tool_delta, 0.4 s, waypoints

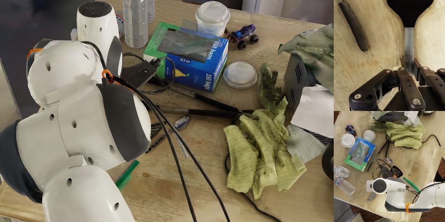R -145 1118 872, 0 100 0, -62 0 -78, 16. Camera 1134, 0 79 62, 100 0 0

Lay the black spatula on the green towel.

R499499462501501500484
